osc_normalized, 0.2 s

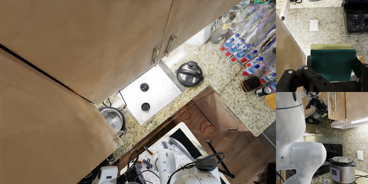R 359 193 816, 69 -15 -71, 17 99 -4, 66. Camera 300 -9 1690, 17 -14 -98, -64 -77 0

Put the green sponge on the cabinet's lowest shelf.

[0.102, 0.024, 0.089, 0.002, -0.079, -0.069, 0.32]
